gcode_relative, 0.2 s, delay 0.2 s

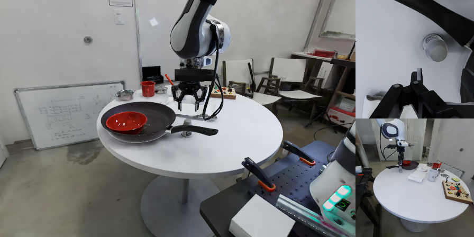R 507 92 113, -1 0 -100, 51 86 -1, 58. Camera -29 480 417, 75 -47 -47, -52 -85 3

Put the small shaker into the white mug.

G91 G1 X-5.0 Y3.5 Z-10.4 A-0.2 B0.0 C-9.5 S58.1
